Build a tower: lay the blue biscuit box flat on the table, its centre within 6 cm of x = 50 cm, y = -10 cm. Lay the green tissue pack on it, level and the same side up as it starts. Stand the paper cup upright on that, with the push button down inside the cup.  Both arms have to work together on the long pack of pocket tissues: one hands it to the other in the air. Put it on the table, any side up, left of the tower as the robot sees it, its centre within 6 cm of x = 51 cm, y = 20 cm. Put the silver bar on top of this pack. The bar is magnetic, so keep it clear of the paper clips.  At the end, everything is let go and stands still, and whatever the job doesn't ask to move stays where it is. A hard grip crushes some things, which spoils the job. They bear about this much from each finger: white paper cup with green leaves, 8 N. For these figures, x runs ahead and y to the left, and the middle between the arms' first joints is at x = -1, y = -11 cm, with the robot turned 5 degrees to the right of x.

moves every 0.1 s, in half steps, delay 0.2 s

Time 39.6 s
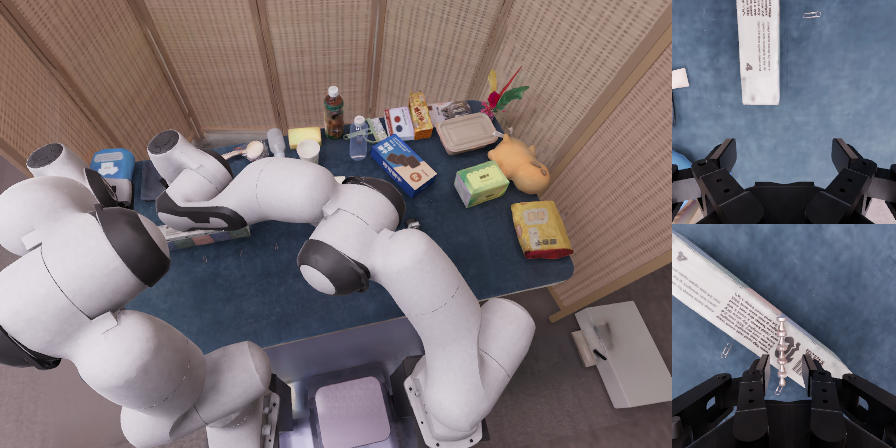C563 R410744383501600500567499575030e507648321 L359738364500600499520499402085e422612286

R573472521494522501500 L530502511502498498500
R591482525492528500500 L546504516
R580486520494524501500 L540502515
R583490523496524501500 L557500519503494497500
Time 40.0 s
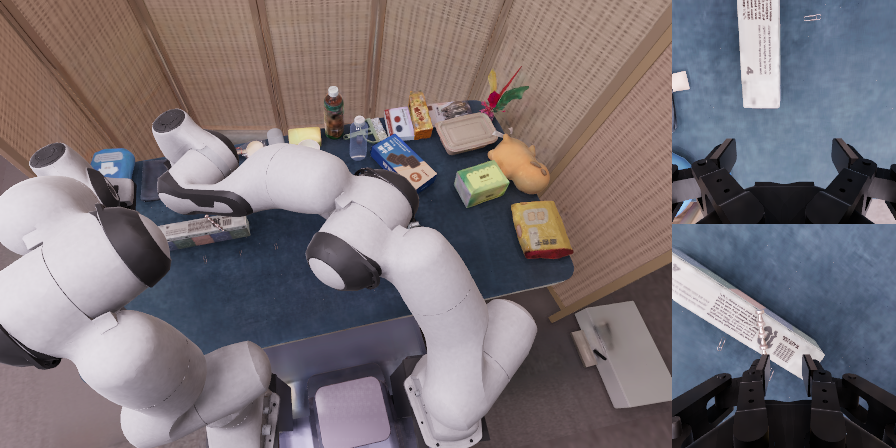C563 R418738387501600498573501569030e512643321 L361738365500600500520500402085e423612287

R585492523496526501500 L570500524503492497500
R592496527495530503500 L586500530503492495500
R575498523497526503500 L576496525503494495500
R578498526499526504500 L580494526506492493500
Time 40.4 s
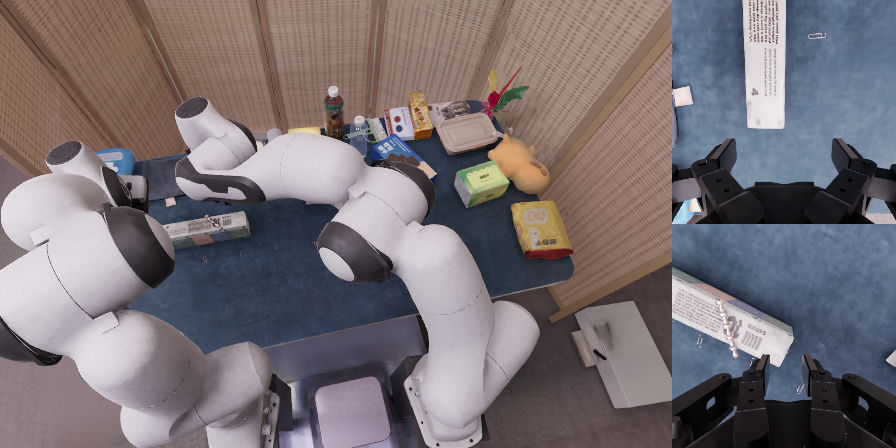C563 R429737392502600494580502559030e517639322 L369740369501600499522499402085e424612287

R580498528499528504500 L582494527506492493500
R588498530497530503500 L590496528506490493500
R572496525499526504500 L575494521503492495500
R576496527499526504500 L579496522503492495500
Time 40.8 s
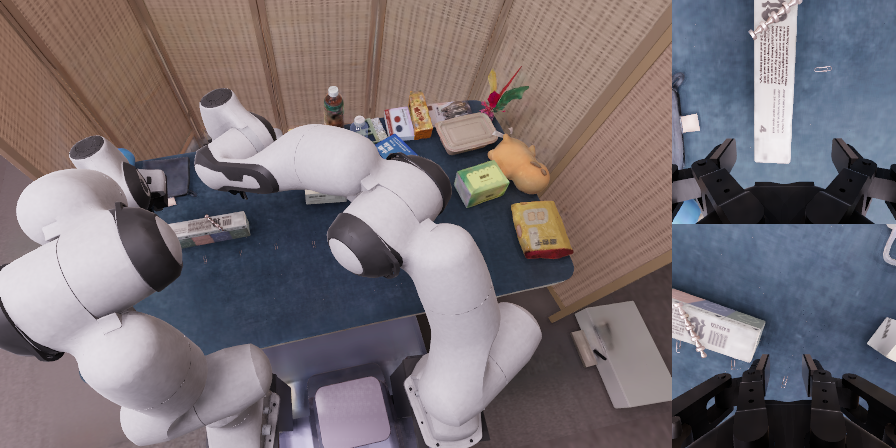C563 R440738397501600492587503549030e521635323 L380741373503600501525500403085e426612288

R578496528499528506500 L581496524506492493500
R586498530497530505500 L590496528506490493500
R572498525499526504500 L575494521505492495500
R574498527499526504500 L579494524503492495500
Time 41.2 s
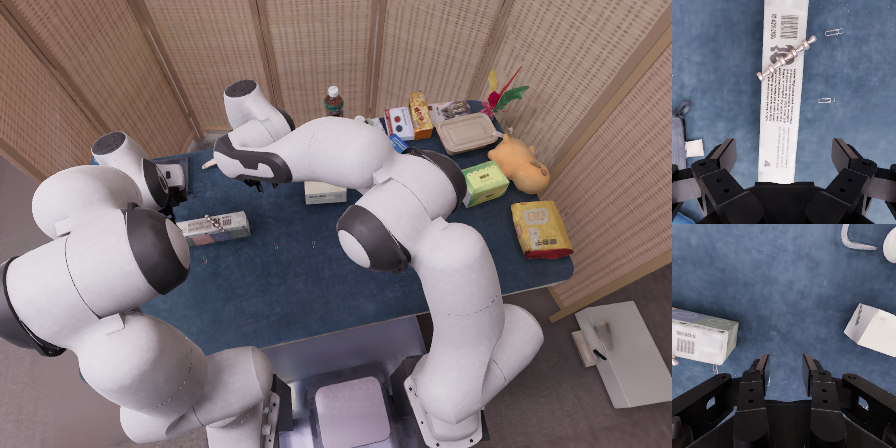C563 R451738402500599490593504537030e526633324 L391742377505600502527500404085e428612289

R576498527499528504500 L581496524504492493500
R581498531499530504500 L588496528504490493500
R568498526499526504500 L573498523503492495500
R571498528499526504500 L576500525503492495500
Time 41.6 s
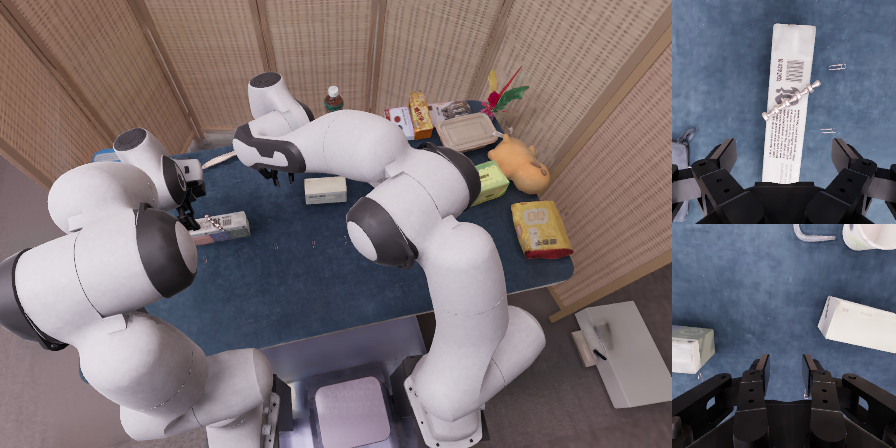C563 R463739407499599488597504525030e530631325 L402743382507600503530501405085e430612289

R575498529499528504500 L580502526504492493500
R583498533499530504500 L587504532504490493500
R568498526499526504500 L572504526503492495500
R571496528499526504500 L573508529501492494460
